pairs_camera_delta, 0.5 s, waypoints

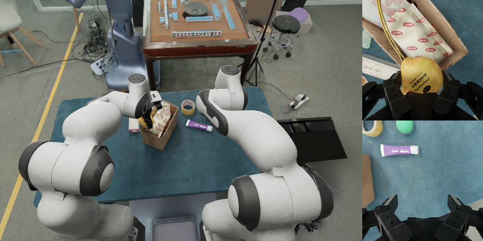R 175 -1 1038, -1 56 83, 93 31 -19, 85. L -179 6 1117, -1 53 85, 43 77 -48, 66. Camera 1147, 1 -55 -83

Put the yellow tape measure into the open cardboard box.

L: position x=+35 y=-20 z=+7 rotation rx=-1.4 ry=+2.6 rz=+3.9 grip=-40
